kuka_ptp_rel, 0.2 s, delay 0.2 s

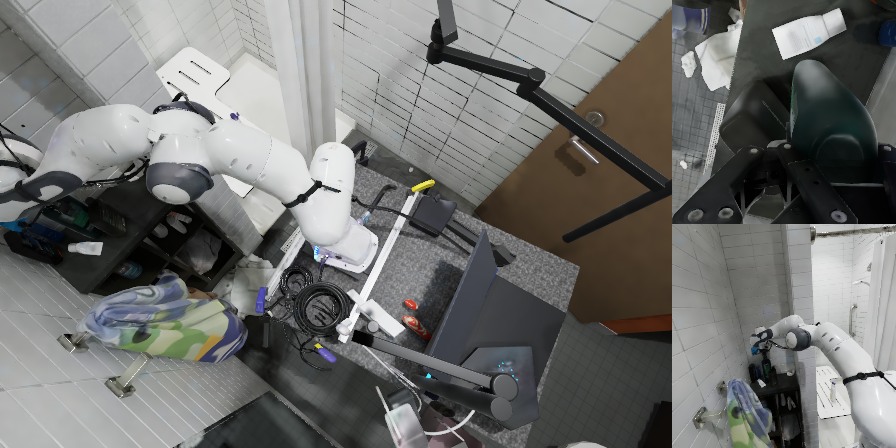R joints 20 49 9 -61 -7 109 112, 693 326 301, -1 -1 -100, 100 10 -1, 44. Camera -177 304 1267, 15 -29 -94, -89 -46 0

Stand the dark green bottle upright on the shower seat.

PTP_REL {A1 -0.03, A2 -0.14, A3 0.04, A4 -0.25, A5 -0.03, A6 0.13, A7 0.05}
GRIP(4.4)
